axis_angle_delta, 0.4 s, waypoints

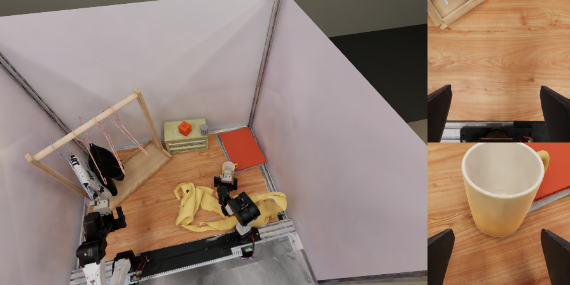R 346 -302 70, 92 -35 -19, -35 -94 7, 87. L 173 303 282, 76 0 -65, 1 -100 0, 87. Camera -198 -96 1334, 54 -12 -83, -22 -98 0

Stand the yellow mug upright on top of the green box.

right position: 5.5 -2.3 0.0; rotation: 0.04 -0.99 -0.11 7.1; gripper: 8.7
left position: 0.0 0.0 0.0; rotation: -0.83 0.49 -0.27 0.1
